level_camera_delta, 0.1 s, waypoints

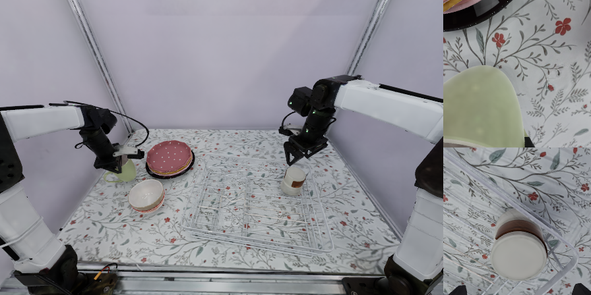R 256 403 418, -5 100 4, 89 3 46, 80. L -398 474 438, 2 100 5, 30 4 -95, 5. Camera 579, -1 64 77, 100 1 0

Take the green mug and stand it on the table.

R503525488493502495499 L498510478490501502495
